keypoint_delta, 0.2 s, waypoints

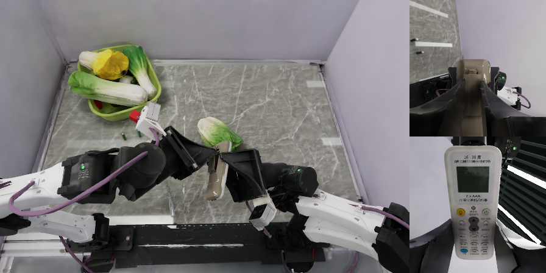R 46 568 266, -84 -46 -29, 51 -86 -11, 49. L 18 550 288, 66 28 70, 48 -87 -10, 22. Camera 961, 2 86 51, 100 -3 0

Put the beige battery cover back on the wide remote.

R500500500522463496478536505 L500501500496509500506491498
